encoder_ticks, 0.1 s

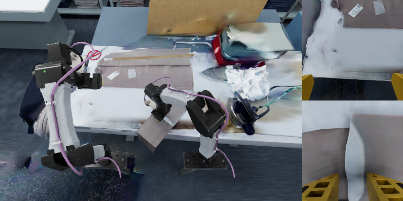R joints 42 109 70 -54 0 -9, 239 -37 19, -3 -4 -100, 78 -63 0, 30. L joints 13 76 99 -84 6 12, 272 294 309, 48 1 -88, -1 -100 -1, 93. Camera -118 7 880, 47 2 -88, 1 -100 -2
2527,3285,2840,1438,2052,1943,30,2192,2917,3169,1094,2113,2181,93

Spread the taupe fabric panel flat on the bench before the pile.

2527,3292,2812,1497,2051,1954,28,2192,2917,3169,1094,2113,2181,93
